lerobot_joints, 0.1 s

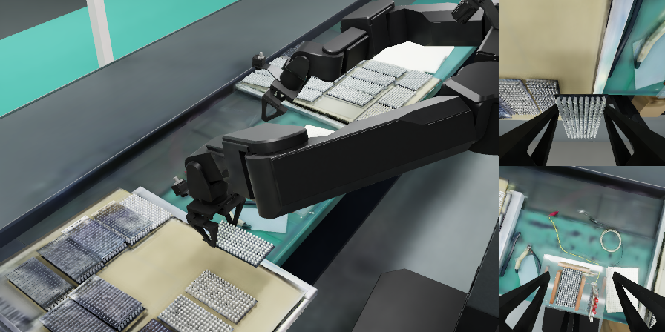R joints -71 14 87 -98 -69 -75 65, 498 -15 187, 45 6 -89, 13 -99 0, 98. L joints 86 -55 -115 89 104 27 -69, 414 363 110, -19 2 -98, -8 -100 0, 67. Camera -34 1019 892, 40 -69 -61, -86 -50 0
{"right_j1.pos": -71.4, "right_j2.pos": 13.9, "right_j3.pos": 87.3, "right_j4.pos": -97.5, "right_j5.pos": -69.4, "right_j6.pos": -75.3, "right_j7.pos": 65.5, "right_grip.pos": 98, "left_j1.pos": 86.0, "left_j2.pos": -55.1, "left_j3.pos": -115.1, "left_j4.pos": 88.7, "left_j5.pos": 103.5, "left_j6.pos": 26.6, "left_j7.pos": -69.0, "left_grip.pos": 67}

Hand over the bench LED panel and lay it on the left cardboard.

{"right_j1.pos": -71.8, "right_j2.pos": 15.0, "right_j3.pos": 86.7, "right_j4.pos": -98.1, "right_j5.pos": -70.3, "right_j6.pos": -75.6, "right_j7.pos": 66.6, "right_grip.pos": 100, "left_j1.pos": 85.0, "left_j2.pos": -57.6, "left_j3.pos": -116.2, "left_j4.pos": 90.5, "left_j5.pos": 102.1, "left_j6.pos": 24.1, "left_j7.pos": -67.6, "left_grip.pos": 56}
